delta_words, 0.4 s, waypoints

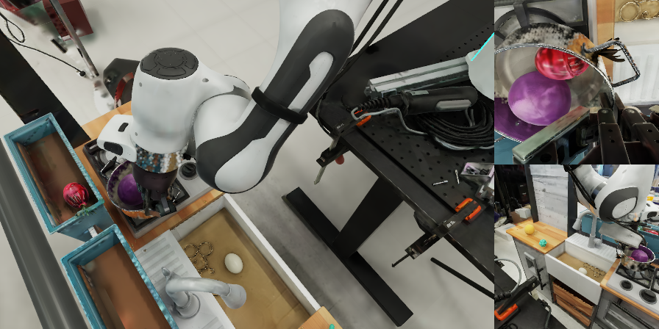R -193 609 261, -29 94 -17, 54 1 -84, 8. Camera 815, 0 86 51, 100 0 0

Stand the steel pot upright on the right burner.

R left 59 up 14 away 99 tipnear 1 ccw 1 close 7
